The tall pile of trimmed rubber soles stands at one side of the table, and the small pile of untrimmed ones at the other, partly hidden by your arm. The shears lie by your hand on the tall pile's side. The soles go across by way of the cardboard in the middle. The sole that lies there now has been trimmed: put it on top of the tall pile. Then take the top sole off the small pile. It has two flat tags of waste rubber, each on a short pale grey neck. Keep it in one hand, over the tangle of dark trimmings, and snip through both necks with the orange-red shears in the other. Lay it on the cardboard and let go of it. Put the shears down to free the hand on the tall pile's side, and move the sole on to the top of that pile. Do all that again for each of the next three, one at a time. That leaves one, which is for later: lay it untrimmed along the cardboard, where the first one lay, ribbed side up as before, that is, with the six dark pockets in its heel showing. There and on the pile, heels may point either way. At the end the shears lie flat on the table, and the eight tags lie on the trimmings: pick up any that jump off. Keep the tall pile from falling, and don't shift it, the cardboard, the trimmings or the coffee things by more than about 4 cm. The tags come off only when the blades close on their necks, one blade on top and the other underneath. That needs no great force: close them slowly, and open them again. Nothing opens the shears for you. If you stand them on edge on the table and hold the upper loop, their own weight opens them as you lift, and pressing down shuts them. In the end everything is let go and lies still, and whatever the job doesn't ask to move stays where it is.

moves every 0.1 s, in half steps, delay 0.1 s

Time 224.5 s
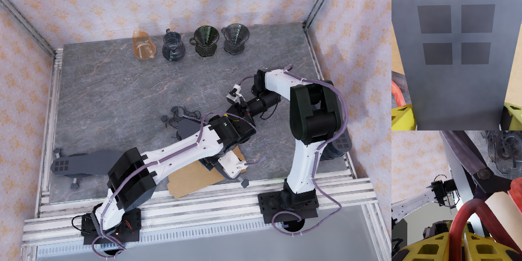C572 R519690318413526458533594490010 L513702294497600503430500428066

hold
hold
hold
R502498499498498491490 L494500490500500497490
R503498497495496481490 L489498481502500496490
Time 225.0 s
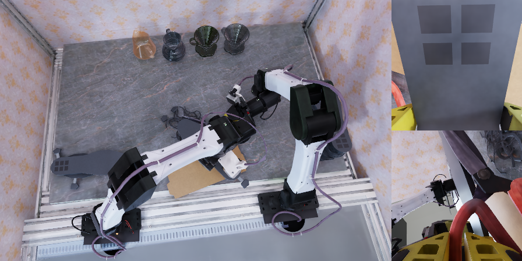C572 R520690318413526457533594490010 L512702294497600502430500428066

R503490497491496471490 L476492468502496496490
R498476501489498465490 L478470464507492489490
R494462508492500462490 L484456474510480484490
R486450512495502463490 L487456487510468481490
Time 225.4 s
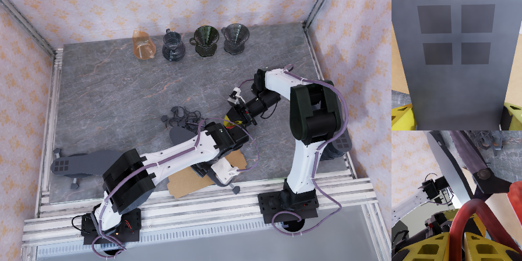C572 R521693317419535453547586483010 L505706288491600499433493427066

R481444511496504464490 L486468502510456484490
R478446511495504465490 L481478508507448486490
R476448509493504464490 L479478512507444486490
R477448506492506465490 L476476518507440486490
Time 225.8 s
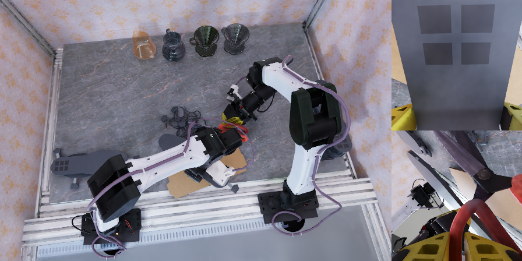C572 R520691318429549450565574480010 L500704286492600499447495415066

R475446505490506466490 L476474518508440485490
R474446503489508468490 L477474516508440485490
R473446502488508473490 L477478514508440485490
R472452500486508477490 L479478515507438486490
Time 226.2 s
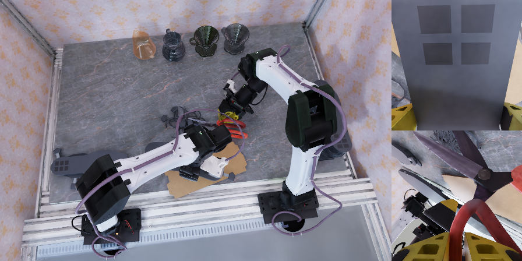C572 R517688321438560450576561479010 L493704287491600499473497404066

R476460496487508487490 L476480515507438486490
R479468494488506495490 L477480516508438485490
R484474493490506501490 L475480513508440485490
R484474493492504506490 L477478514508440485490
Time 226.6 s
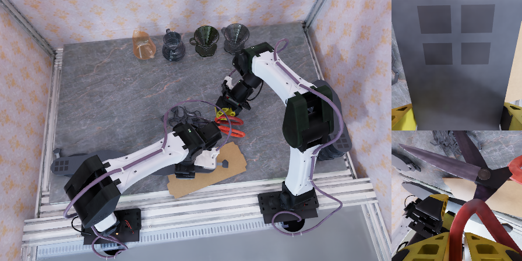C572 R515686322441564451580555476010 L486703288491600498503498400066

R485476492495504509490 L479480515508440485490
R487478490496502514490 L479482515508438485490
R487480490496502517490 L479484515508438485490
R485480489498502520490 L479484515508440485490
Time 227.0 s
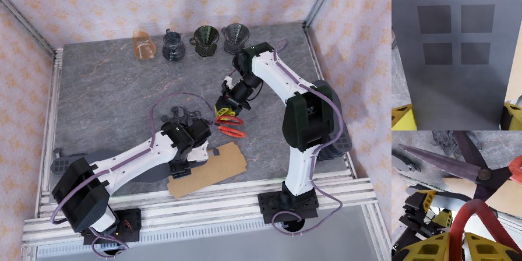C572 R515686322441564450580555475010 L480703288492600498531501405066

R487480490499502521490 L479486515508440485490
R489480493504502523490 L479488515508440485490
R491478495505502522490 L479490515508440485490
R491476495505500519490 L479490515508440485490
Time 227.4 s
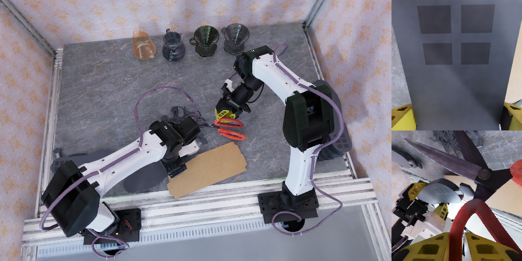C572 R515687321438560449578557474010 L473703289492600498557503418066

R489474496506500516490 L479490515508440485490
R489472496506500513490 L479490515508440485490
R487472497506500513490 L484490518510444487490
R489472499506502513490 L491490523508448488490
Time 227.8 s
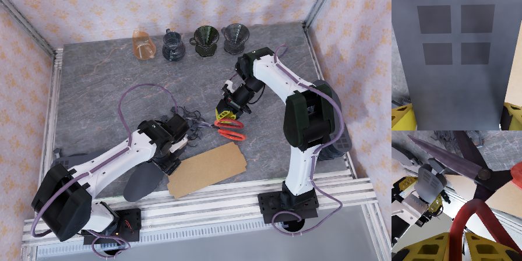C572 R516688320437559449576559474010 L466704290492600497578504438066

R489470499505502512490 L513490541508462488490
R489472499505502512490 L527488558508474488490
R489470499506502510490 L548488570508486488490
R492474499505502509490 L557490575505492488490
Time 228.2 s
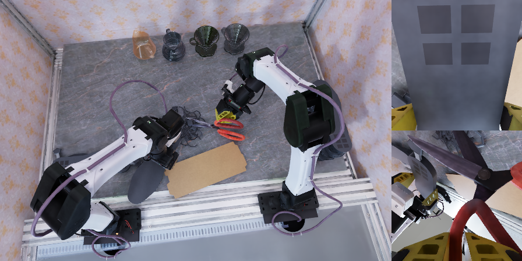C572 R515687320436558449575561474010 L465704294493600498588505453066

R493482501504500507490 L545492554504496489490
R496492501 L544492531504496489490
L546490514502496490490
L545488510502498490490
